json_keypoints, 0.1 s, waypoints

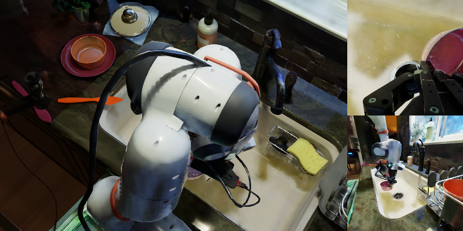R 325 50 -79, -11 16 -98, -25 95 18, 3. Camera -112 -182 1098, 38 32 -87, 65 -76 0
{"arm": {"points": [337.8, 30.8, 39.1, 327.6, 38.8, -80.7, 321.9, 60.6, -76.6]}}

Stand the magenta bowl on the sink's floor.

{"arm": {"points": [361.0, -70.5, -8.2, 358.3, -58.9, -128.0, 352.9, -40.0, -124.4]}}
